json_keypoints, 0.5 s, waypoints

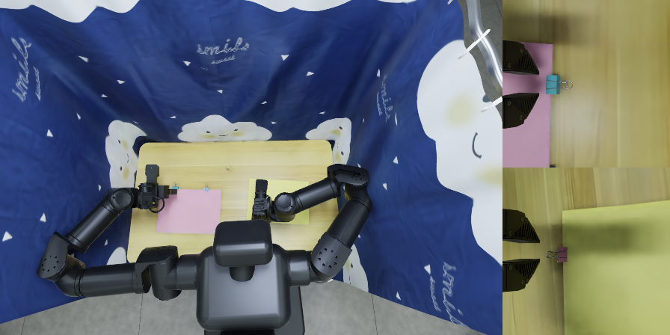R 159 -70 77, -21 3 -98, -14 -99 0, 21. L 334 342 74, 21 -1 -98, -6 -100 0, 24. Camera 58 -39 1273, 29 0 -96, -6 -100 -1
{"right": {"points": [183.9, -73.9, 193.9, 161.8, -49.9, 76.7, 155.9, -90.4, 76.6]}, "left": {"points": [309.2, 343.3, 191.8, 333.1, 319.7, 74.5, 335.8, 363.4, 74.4]}}

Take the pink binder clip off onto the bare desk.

{"right": {"points": [177.9, -78.5, 195.1, 156.4, -54.4, 77.6, 151.1, -95.9, 77.6]}, "left": {"points": [309.2, 343.3, 191.8, 333.2, 320.5, 74.5, 335.8, 362.7, 74.5]}}
